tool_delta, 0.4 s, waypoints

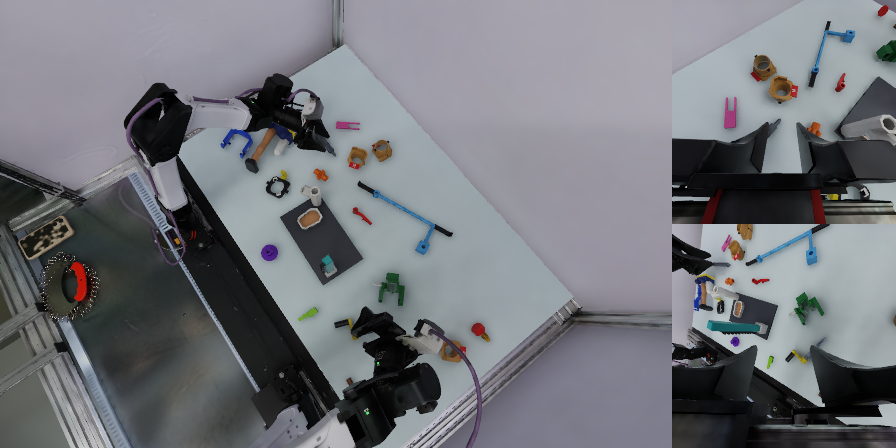R 99 762 -24, 19 60 78, 74 43 -52, 85. L -37 862 489, 90 37 -21, -19 -9 -98, 43. Camera 955, 0 97 26, 100 0 0

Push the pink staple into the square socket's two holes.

R500500500 L460396469518484502501
